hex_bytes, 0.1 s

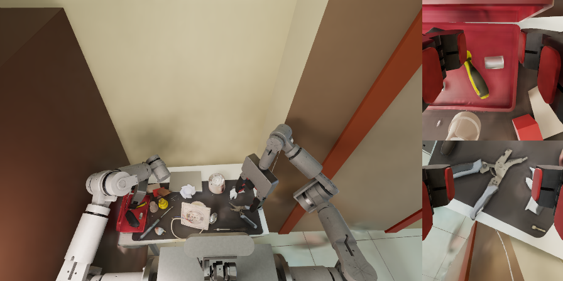R 204 1103 563, -12 99 -1, -52 -5 85, 106. L -435 1212 615, -43 90 5, 3 -4 100, 84. Camera 1259, 1 75 66, 100 -1 0

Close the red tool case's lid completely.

80080080080080080000080E8027A9800800800001
